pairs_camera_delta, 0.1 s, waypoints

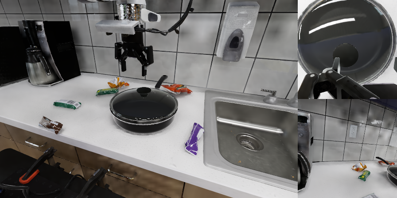R -56 -95 543, -2 88 48, -87 -25 43, 87. Camera 362, 1 -88 -47

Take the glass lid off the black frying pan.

position x=+32 y=+3 z=-1 rotation rx=-0.3 ry=-0.5 rz=-0.7
